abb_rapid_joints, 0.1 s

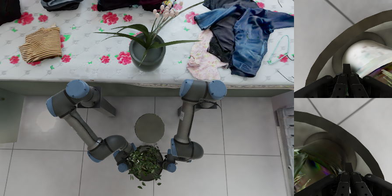R joints 82 -208 -49 -11 73 206, -545 -131 -656, 0 30 -95, -57 -78 -25, 0. L joints -235 -211 -44 -6 104 -180, -544 121 -655, 0 -30 -95, 57 -78 25, 1. Camera -276 8 1126, 24 -1 -97, 0 -100 1
T_ROB_R: MoveAbsJ [82.4,-207.9,-48.5,-11.3,72.7,206.0], vmax, fine, tool0;
T_ROB_R: g_MoveTo 0.0;
T_ROB_L: MoveAbsJ [-235.1,-210.6,-43.6,-5.9,104.1,-179.6], vmax, fine, tool0;
T_ROB_L: g_MoveTo 0.6;

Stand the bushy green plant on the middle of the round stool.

T_ROB_R: MoveAbsJ [82.4,-209.1,-46.5,-12.1,72.3,208.7], vmax, fine, tool0;
T_ROB_L: MoveAbsJ [-235.2,-212.0,-41.2,-6.4,104.6,-182.4], vmax, fine, tool0;
T_ROB_L: g_MoveTo 0.0;
